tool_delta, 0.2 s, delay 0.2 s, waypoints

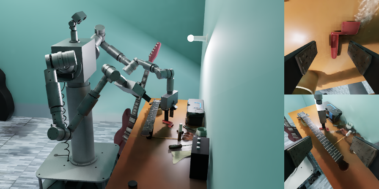R 5 571 1516, 58 66 47, 66 -4 -75, 78. L 172 797 1757, -1 100 0, -54 0 -84, 58. Camera 841, 0 34 94, 100 0 0

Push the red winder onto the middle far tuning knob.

R500500500499500501500 L499503504499501502491
